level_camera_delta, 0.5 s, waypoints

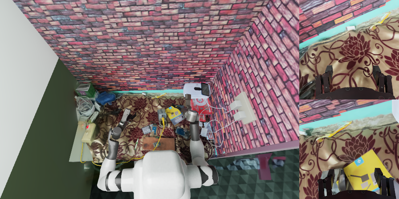R 220 1099 497, -22 71 67, 95 31 -1, 72. L -178 1090 434, 28 48 83, 90 16 -40, 72. Camera 1285, -2 89 45, 100 2 0

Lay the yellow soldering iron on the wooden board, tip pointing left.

R467512442462525549500 L571510390468551533494
